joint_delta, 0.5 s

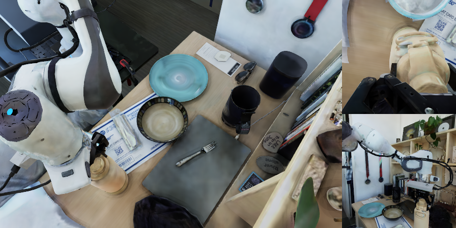R joints 9 18 -44 -109 15 121 -57, 519 -309 219, -1 2 -100, -25 97 2, 70. Camera 773 -280 826, -30 34 -89, 76 65 -1

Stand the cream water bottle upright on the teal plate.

R557393496561405377589460
